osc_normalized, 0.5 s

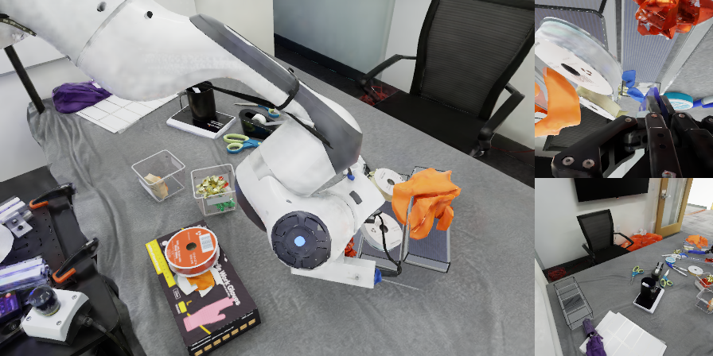R 639 -395 99, 69 38 -62, -56 82 -13, 6. Camera 234 -709 631, 42 61 -67, 80 -60 -4

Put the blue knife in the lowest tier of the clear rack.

[0.004, 0.031, -0.189, -0.025, -0.002, -0.063, 1.00]
